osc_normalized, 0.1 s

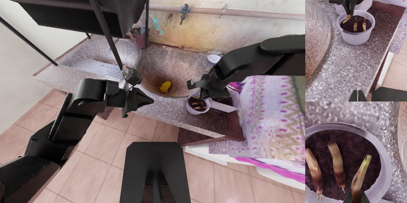R 428 -204 73, 3 0 -100, 100 1 3, 7. L 367 32 139, 16 -87 -47, -99 -17 -1, 1. Base. Camera 217 26 398, 50 0 -87, 0 -100 0

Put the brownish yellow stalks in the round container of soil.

[-0.009, 0.010, -0.014, 0.002, 0.008, 0.009, 0.92, 0.000, 0.000, 0.000, 0.000, 0.000, 0.000, 0.97, 0.000, 0.000, 0.000]
